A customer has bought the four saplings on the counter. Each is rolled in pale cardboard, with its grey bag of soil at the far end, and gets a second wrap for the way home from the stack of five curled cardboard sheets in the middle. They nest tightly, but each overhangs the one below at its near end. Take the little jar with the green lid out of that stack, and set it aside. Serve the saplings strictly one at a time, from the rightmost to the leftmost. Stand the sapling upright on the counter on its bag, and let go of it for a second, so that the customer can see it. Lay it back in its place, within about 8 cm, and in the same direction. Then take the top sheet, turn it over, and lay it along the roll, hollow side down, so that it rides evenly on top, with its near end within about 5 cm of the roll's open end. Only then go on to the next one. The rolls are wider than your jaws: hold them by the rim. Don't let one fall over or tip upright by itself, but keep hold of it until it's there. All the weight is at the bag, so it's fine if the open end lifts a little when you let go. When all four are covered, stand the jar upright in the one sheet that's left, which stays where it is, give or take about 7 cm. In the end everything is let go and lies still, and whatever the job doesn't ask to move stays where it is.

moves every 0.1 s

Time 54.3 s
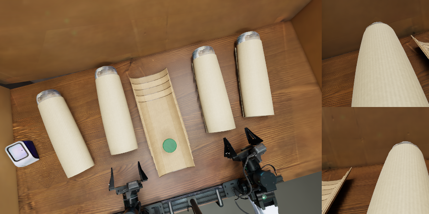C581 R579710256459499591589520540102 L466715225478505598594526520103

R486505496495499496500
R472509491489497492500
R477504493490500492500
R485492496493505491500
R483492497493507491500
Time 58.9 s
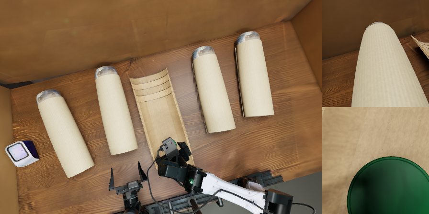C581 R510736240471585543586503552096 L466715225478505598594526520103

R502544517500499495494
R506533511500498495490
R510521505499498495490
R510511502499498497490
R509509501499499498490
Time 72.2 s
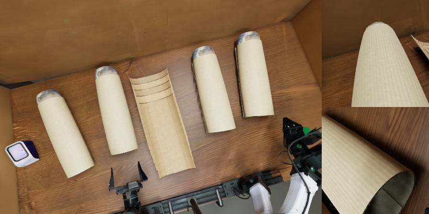C581 R637723267502559581538574445069 L466715225478505598594526520103

R469498501509509525495
R469499501508508526500
R473508501507507523495
R477515502505506520500
R484516499502505516500
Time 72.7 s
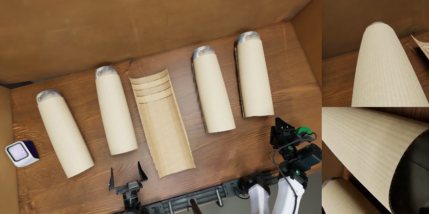C581 R627725267495550587512586451062 L466715225478505598594526520103

R490516499501504511500
R494514500501502506500
R494516500500501504500
R495516500499500504500
R495516500499500503500
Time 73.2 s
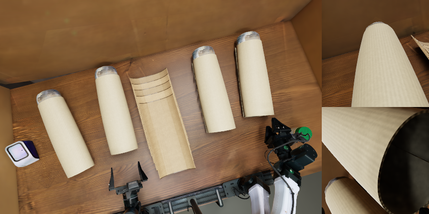C581 R625729268493547588504588453062 L466715225478505598594526520103

R496514500
R495514499499500502500
R496514499
R497513499
R497510499
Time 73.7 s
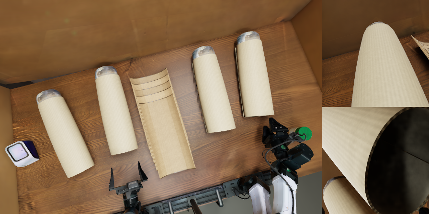C581 R624732268492547588502588453062 L466715225478505598594526520103

R498507498
R499505498
R499505499
R499505499
R500504499
R501503499
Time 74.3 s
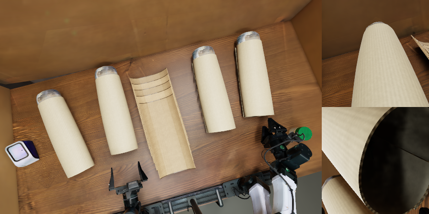C581 R623733268491547588501588453062 L466715225478505598594526520103

R501502499
hold
hold
hold
hold
R500501512503501500500
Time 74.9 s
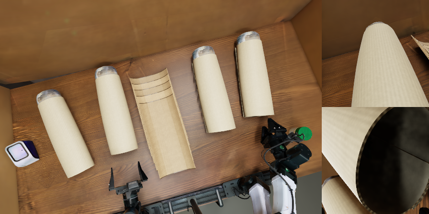C581 R623733269492546588503589454062 L466715225478505598594526520103

R500503524505501499500
R498508529504501502500
R499513529502503504500
R500512529503504505495
R501510531503504504495
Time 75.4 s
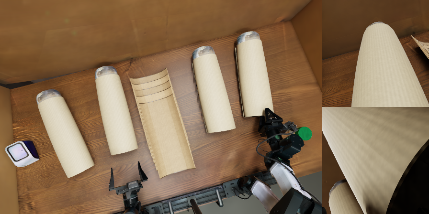C581 R622736282491537592506593463059 L466715225478505598594526520103

R503492526506504505476
R504472524509503504479
R506452525515503503474
R505446526517502502484
R503443526517502502481
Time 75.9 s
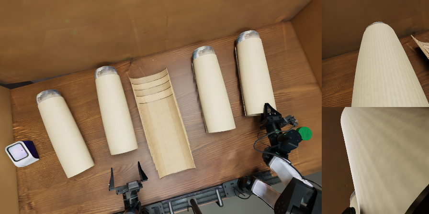C581 R621729289492526596502597474018 L466715225478505598594526520103

R503442526517501502488
R503455519513501502485
R504473511507502502490
R504487505503502502494
R504494503501502502495
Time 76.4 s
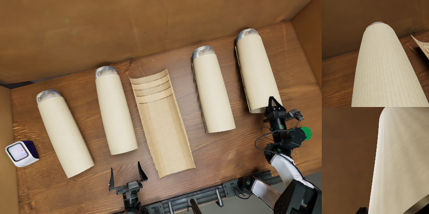C581 R621717294491514599502599486005 L466715225478505598594526520103

R504494503501502502495
R504494503501502501495
R503473497493502500495
R503452491486501499495
R501439479484501496496
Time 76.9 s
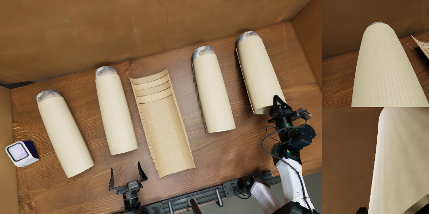C581 R621707293493526596497596474005 L466715225478505598594526520103

R499441474484500494495
R500444467484500494495
R501448462484500494495
R500453456485501494495
R498458453486502493495
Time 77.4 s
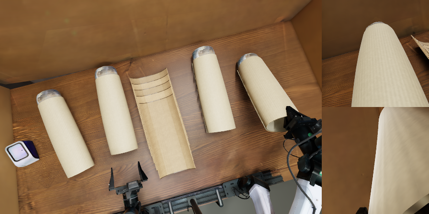C581 R619686276494553585497585447005 L466715225478505598594526520103

R496466456489503493495
R496472460492504494495
R498478464493505495495
R497480464493506495495
R495481462493506495495
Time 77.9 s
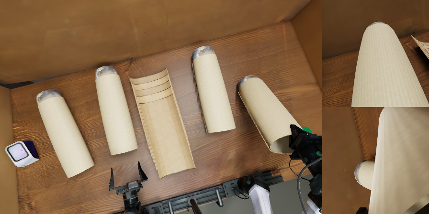C581 R615677259499566575495575434005 L466715225478505598594526520103

R497484468495506496495
R496486468496507496495
R494488467496507497495
R491488463496508497495
R491487462497509497495
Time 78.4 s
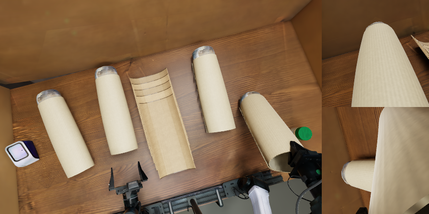C581 R610672245505572570493570429005 L466715225478505598594526520103

R496491475498508498495
R501492487501507499495
R505494499501505499514
R505494502501503498500
R506489516
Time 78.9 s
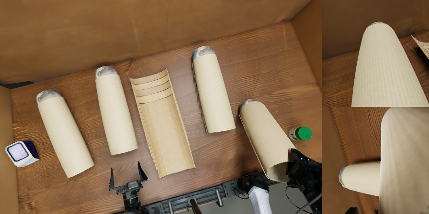C581 R609670240510572569490569429018 L466715225478505598594526520103

R506486530500501500490
R506488531499501501490
R507490535
R506488537
R505488539
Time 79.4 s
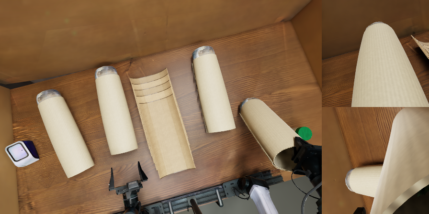C581 R611666251510574567490568427008 L466715225478505598594526520103

R505489543501501500505
R505490546
R506491545
R506492543502501501505
R505495544
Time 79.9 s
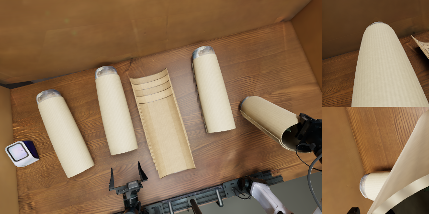C581 R614662269511573567490568427016 L466715225478505598594526520103

R504496544
R504496544501500501505
R505497546
R505498542
R505499541502500500500
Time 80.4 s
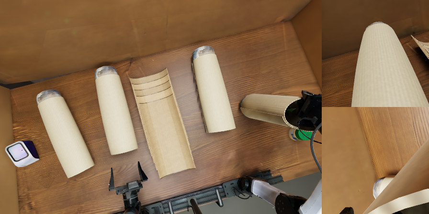C581 R616661286511573567489568428024 L466715225478505598594526520103

R505500544
R504501537
R505503539502500500504
R505504541
R506506545502499500505
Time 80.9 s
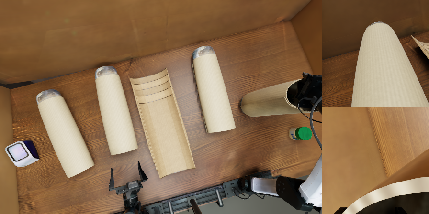C581 R618662301511572569489569429031 L466715225478505598594526520103

R505507540
R503505526501499500506
R501504514500500500505
R500501506500500500515
R500499505500500500513
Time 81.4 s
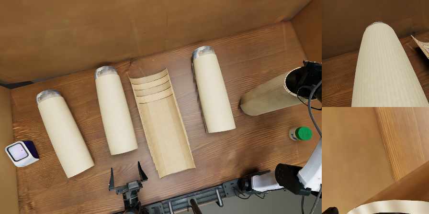C581 R619662308511571569490570430047 L466715225478505598594526520103

R498488499504499500506
R497478493507499500500
R496467487511499499500
R495455482514499499500
R496463483512499499500
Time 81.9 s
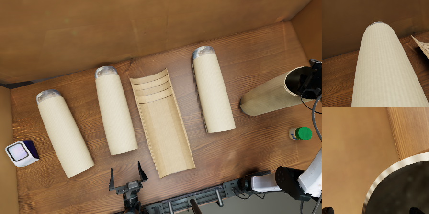C581 R619655305512565575491576436050 L466715225478505598594526520103

R497477490508499500500
R498490497504499500500
hold
hold
hold
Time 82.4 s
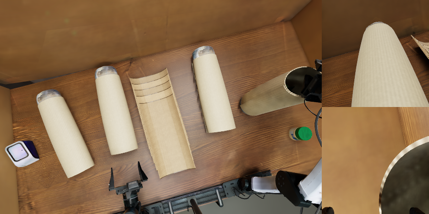C581 R618651303513561578491579439050 L466715225478505598594526520103

hold
hold
R499498499
R498498499
R498498499
R499498499
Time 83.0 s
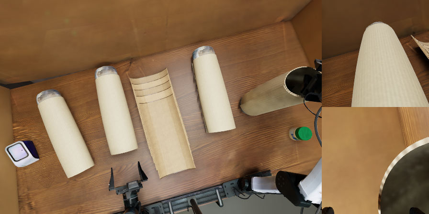C581 R618651304513561578491579439050 L466715225478505598594526520103

R499498499
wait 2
R499507506498500501500
R498515512496499501500
R498522515494499502500
R498529518492499502500
R498535519491499502500
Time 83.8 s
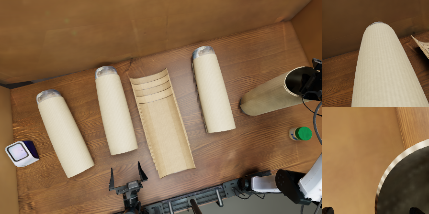C581 R618654305511563577491577437050 L466715225478505598594526520103

R498537516491499502500
R498529507492500501500
R497520496494500501500
R495511484
R494505474
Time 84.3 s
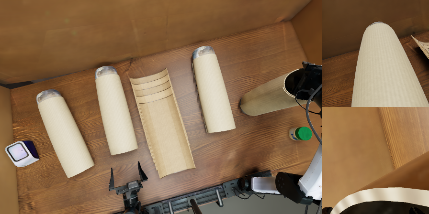C581 R617662305510569572490572432050 L466715225478505598594526520103

R492500463500499500477
R492500459500499500477
R494503472499500500488
R495509473496500500491
R496512471495500500493
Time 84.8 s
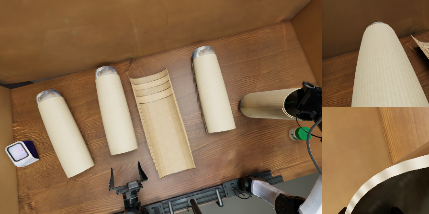C581 R615658290510566575490576435025 L466715225478505598594526520103

R495512465495500500495
R495514462494500500490
R495516461494500500492
R495517463494500500493
R496519465494500500490
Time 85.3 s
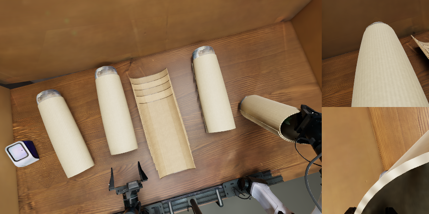C581 R612659272510566575490575435018 L466715225478505598594526520103

R496520465493500501492
R496521466493499501493
R496522468494499500492
R496523467494499500493
R497524467493499500494
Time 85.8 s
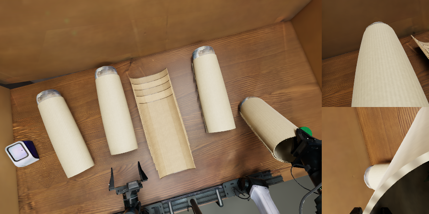C581 R609663254510567574489574434011 L466715225478505598594526520103

R497524468494499500488
R497523470495499499490
R497523471495499499491
R499507485497499499493
R501491497499499499494
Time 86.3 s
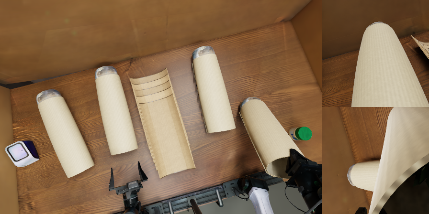C581 R608669240510569571489572432006 L466715225478505598594526520103

R501479503501499499494
R501470504503498499495
R500464503506498498495
R499458503509498497495
R499462504510498497495
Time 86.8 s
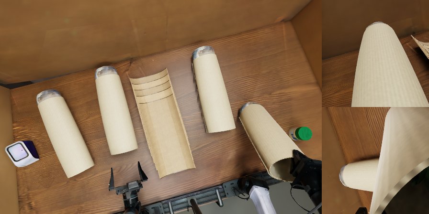C581 R608665240509576565487565426006 L466715225478505598594526520103

R500467506512498496495
R500469505513498496495
R500470504513498496495
R499470504513498496495
R499470504513498496495
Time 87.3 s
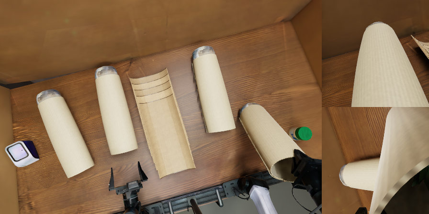C581 R608664240509576565487565425006 L466715225478505598594526520103

R500473504512498497495
R500478504510499497495
R499486502506499498495
R499494500503500499495
hold
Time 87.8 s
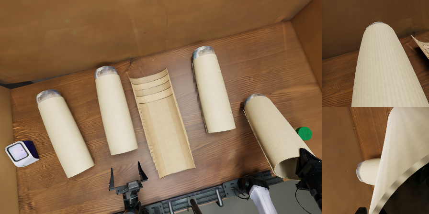C581 R608657241510568573491573433006 L466715225478505598594526520103

hold
R501501499
R501501499
R501501499
R501501499
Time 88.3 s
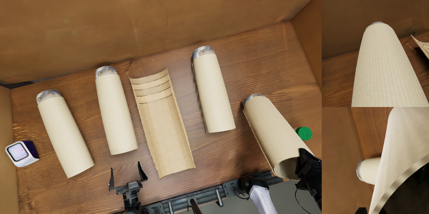C581 R608657241510568573490573433006 L466715225478505598594526520103

hold
hold
hold
hold
hold
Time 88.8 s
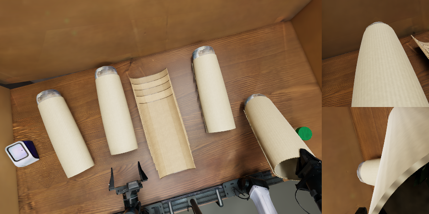C581 R608657241510568573490573433006 L466715225478505598594526520103

hold
hold
R500502515501500499495
R500503530503500498495
R502504536502501499494
R504504541503503499494
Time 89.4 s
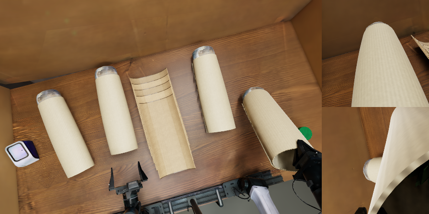C581 R606657249509564576493577436006 L466715225478505598594526520103

R506507543502504498494
R507509538501504497494
R508511538501504497494
R508511539502503497494
R507509537502503497494
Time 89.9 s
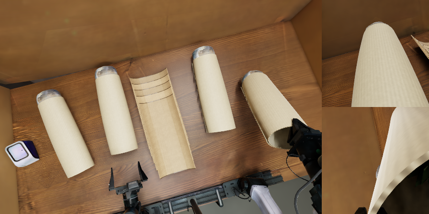C581 R606660266509561579493579440006 L466715225478505598594526520103

R506509538503502497494 L505504500495502496493
R506511539504502498494 L510508500491504491493
R506511534504502498494 L512505500491505490500
R505514534505501498494 L513499500492506489493
R505516534505501498494 L516500500490506487493
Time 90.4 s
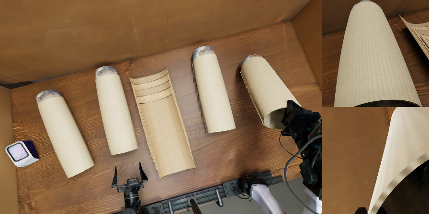C581 R607666281509555583494583445007 L468720224483521596597519513091

R504514529504501498494 L516500501491507488500
R504516529505500498494 L518500500491507487494
R504519530507500498494 L519501498490507486494
R503515525506500497494 L517499499492506488500
R503517524505500497493 L519498498491506487493
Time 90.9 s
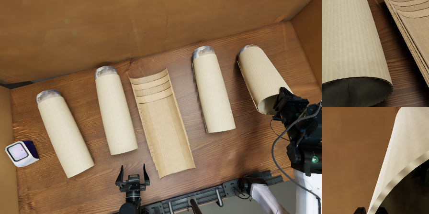C581 R607675293509550586494587451008 L473724223493538592600505506082

R503518523506499497493 L521500496487507485493
R503519523507499497493 L523501495485507482490
R503520519505499497492 L524499494485506482493
R502523513503499498491 L526498493485505481490
R502526510 L525496492484504482493
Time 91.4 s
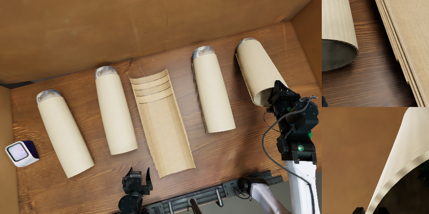C581 R608681301509540591495592461009 L481728219508561579599486501066

R504530507500499498491 L524495492484503482491
R505534505500498498491 L524495491484502482494
R509541499502496498491 L524494490483502482490
R513546494503494498491 L523493489482501482493
R517550486503492499491 L522490490483500483490
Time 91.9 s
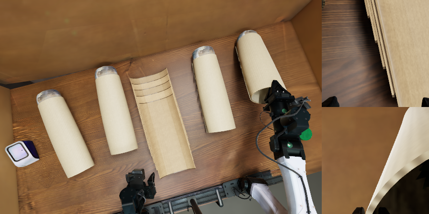C581 R610690303506527596496596473009 L488729213523577559594467507050

R518551480504491498491 L522489491484500484493
R513544482501491498491 L518490494489500487500
R512545482501491498491 L517491494489499488494
R513549481502490499491 L517492491486499488493
R511545485501491499491 L515492494489500489500
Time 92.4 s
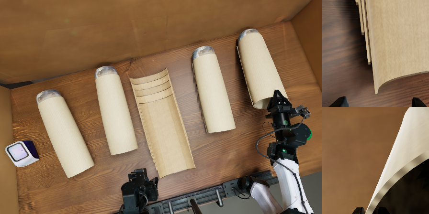C581 R618701297498513599498599487009 L493728209533584542588457517039

R511547487501490500491 L514500496490499490495
R512551487503490500491 L514508495490499491500
R508545489500492500491 L512508495492500492500
R506543490499492502491 L510521495494500493500
R506544489500492502491 L509534494495500494500
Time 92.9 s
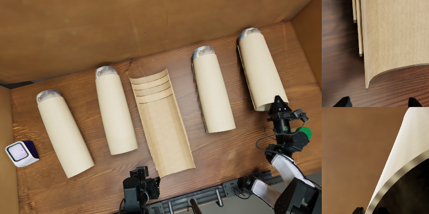C581 R624712294491500600501600500009 L496733209538585536585453522034

R507544490499493503491 L508536493494500495500
R502535492496494504537 L507523493494500496500
R498527494493496505537 L506510495496501496500
R497531495490497506525 L506504497498501497500
R499536496488498507500 L506504497499501497500
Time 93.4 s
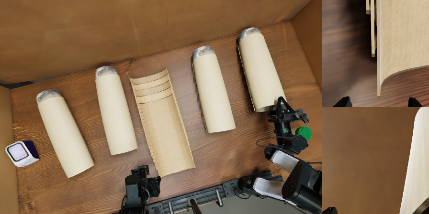C581 R625712293486491599505599509045 L497739208539586533584452524034

R500536496487499507500 L505504497499501497500
R501536496487499508500 L505504497498501497500
R501542494481499505500 L504502498
R500543491476498502500 L503501499
R498533489477497496500 L502501499
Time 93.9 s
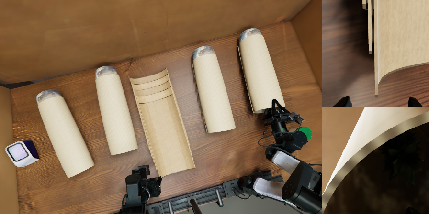C581 R626728290485517597494598482046 L498740207541585532583451524034

R499515491483495490500
R501510495488495488500
R503511495492496489500
R503513494495497490500
R503516493496498493500
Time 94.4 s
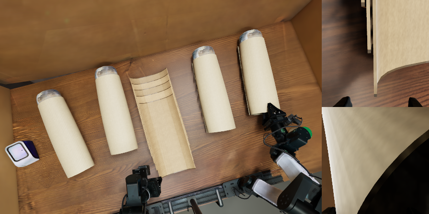C581 R626735287482535592502594465046 L498740207542585531583450524034

R503519492495498494500
R502526490493499497500
R500523491494499498500
R498518492495499499500
R497505493496499499506
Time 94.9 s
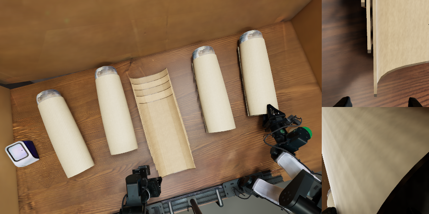C581 R627739286483538591506592462047 L498740207542585531583450524034

R497497493496499500506
R500492484497500499500
R505486477500500497500
R506486473499499496500
R501491472498497497500
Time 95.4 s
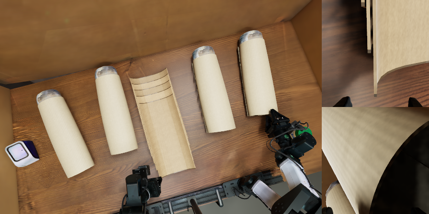C581 R629736278485544589503590456051 L498740207542585531583450524034

R498493476498496497500
R497492481499496497500
R497492486499496497500
R498491490500496496500
R500489493501497496500
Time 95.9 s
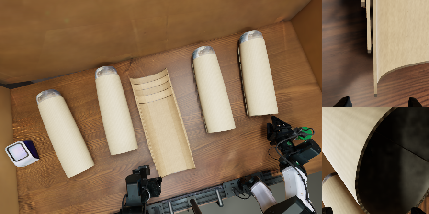C581 R629735271483547586503588452051 L498740207542585531583450524034

R501488494501497496500
R501488494501498496500
R501489494501498496500
R501490495501498497500
R500492498501498498500
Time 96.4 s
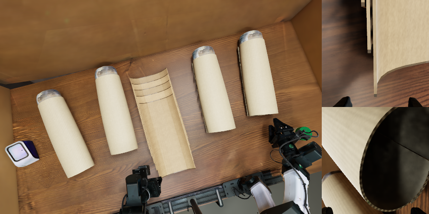C581 R630732268484548586505587452051 L498740207542585531583450524034

R499493500501498498500
R499494500501498498500
R499494500501498498500
R499494500
R500495500
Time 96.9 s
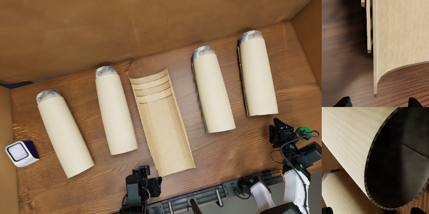C581 R630731268484548586507588452051 L498740207542585531583450524034

R500497500
hold
hold
hold
L506509497
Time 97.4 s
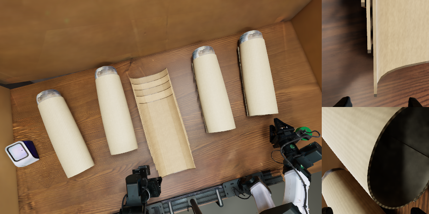C581 R630731268483548586508588453051 L498740207542585531583450524034

L512519495
L514526496
L512528501498497501500
L510529505498496501500
L509532504496495501500
